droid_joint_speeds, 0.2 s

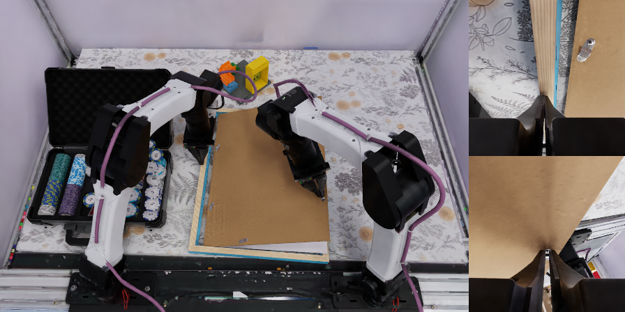R joints 38 106 86 -88 15 29, 206 -177 122, -7 -39 -92, 21 -91 37, 7. L joints -27 127 100 -64 3 -22, 339 111 33, -2 -5 -100, -10 -99 5, 0. Camera -186 -5 929, 51 3 -86, 2 -100 -2

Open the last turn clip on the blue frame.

[-0.01, 0.00, 0.02, -0.01, 0.00, 0.00, 1.00, 0.00, 0.00, 0.00, 0.00, 0.00, 0.00, 1.00]
